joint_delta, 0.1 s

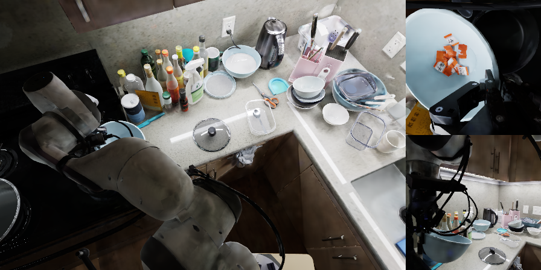R joints 24 24 26 -81 -9 103 32, 474 485 450, -4 0 -100, -35 94 1, 6. Camera 127 100 1211, 46 0 -89, 0 -100 0

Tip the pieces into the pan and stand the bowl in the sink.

R460453554421638606427494
